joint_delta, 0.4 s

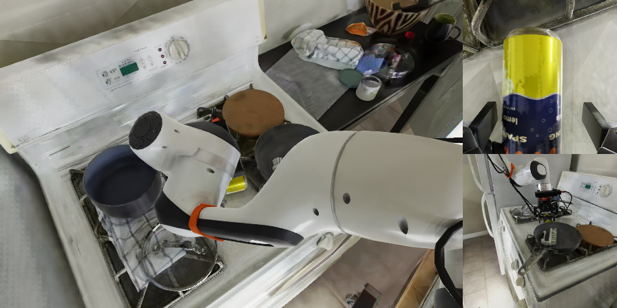R joints 31 30 -18 -95 -12 114 -41, 629 94 31, -7 -36 -93, -87 47 -12, 85. Camera 333 342 732, 40 -40 -82, -71 -71 0

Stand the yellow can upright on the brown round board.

R506523494527492486514501
